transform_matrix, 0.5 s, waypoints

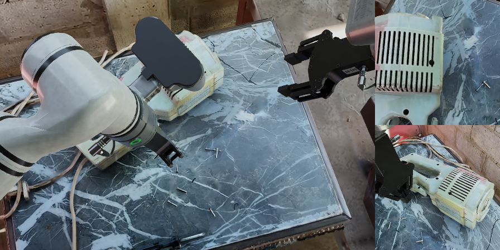R 403 -204 152, 31 53 -79, 87 -49 1, 45. L 380 -19 65, 10 -25 -96, -91 -41 1, 3. Camera 119 21 790, 36 -10 -93, -26 -96 0
right matrix: 0.386 0.871 0.306 0.403 0.690 -0.492 0.531 -0.204 0.613 0.006 -0.790 0.152; gripper: 0.045
left matrix: 0.392 -0.914 0.104 0.380 -0.879 -0.406 -0.251 -0.019 0.272 0.007 -0.962 0.065; gripper: 0.003

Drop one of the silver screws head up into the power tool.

right matrix: 0.386 0.870 0.306 0.402 0.690 -0.492 0.531 -0.204 0.613 0.006 -0.790 0.152; gripper: 0.046
left matrix: 0.251 -0.917 0.309 0.442 -0.600 -0.398 -0.694 -0.026 0.760 -0.011 -0.650 0.118; gripper: 0.000
